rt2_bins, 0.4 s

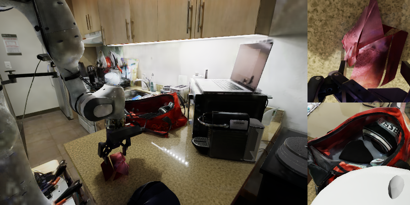R 334 28 57, -9 0 -100, -100 1 9, 88. Camera 93 -515 530, 63 70 -33, 74 -67 -2

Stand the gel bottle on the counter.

0 128 128 128 128 128 128 1
